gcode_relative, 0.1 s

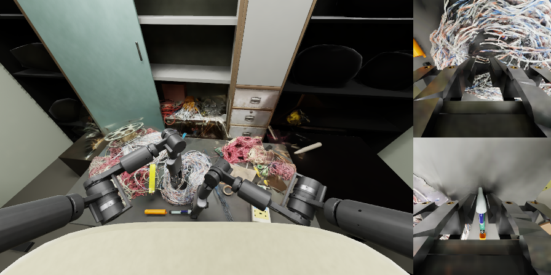R 387 71 20, 1 27 -96, -100 2 -1, 17. L 544 159 73, -1 1 -100, 95 -31 -1, 23. Base. Camera 115 -1 800, 73 0 -68, 0 -100 0

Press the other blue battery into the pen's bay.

T1 G91 G1 X0.0 Y0.0 Z0.0 A0.0 B0.0 C0.0 S0.0
T2 G91 G1 X6.8 Y3.2 Z2.1 A-0.2 B-0.3 C-0.2 S25.0
